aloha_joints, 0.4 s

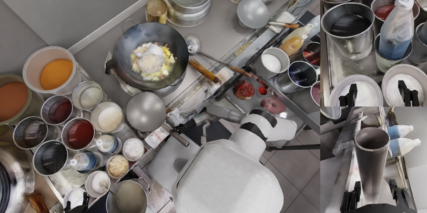R joints -43 32 -4 -104 -78 -48 -22, 207 -98 132, 45 88 -16, 33 1 95, 52. L joints 28 32 -45 -111 -13 39 -60, 365 432 230, 75 -32 -58, -39 -92 1, 72. Camera 195 34 1079, 17 -21 -96, -78 -63 0
[0.497, 0.565, -0.791, -1.938, -0.230, 0.678, -1.050, 1.00, -0.743, 0.562, -0.062, -1.808, -1.357, -0.838, -0.377, 0.72]

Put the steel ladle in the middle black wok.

[0.497, 0.565, -0.791, -1.938, -0.230, 0.678, -1.050, 1.00, -0.898, 0.625, 0.064, -1.863, -1.297, -0.843, -0.427, 0.71]
